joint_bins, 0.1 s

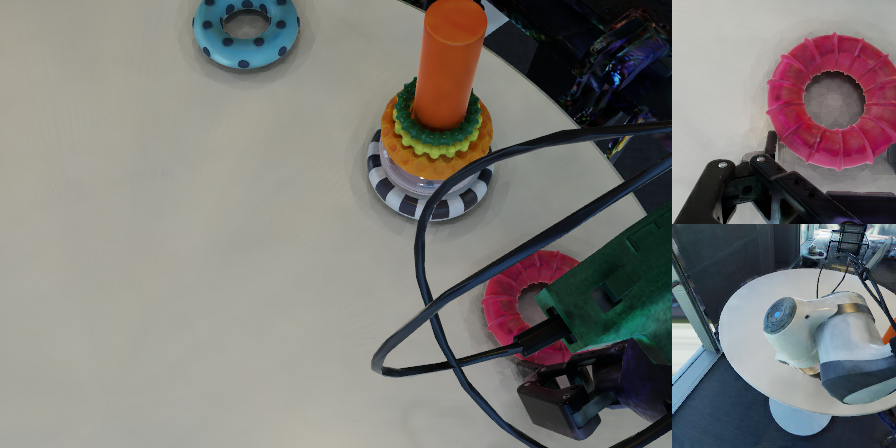R joints 19 35 19 -112 -35 118 -19, 448 249 9, -8 -48 -87, -99 16 0, 79. Camera 703 267 575, -30 -33 -89, -75 66 0

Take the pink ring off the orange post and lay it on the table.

128 128 128 128 128 128 128 113
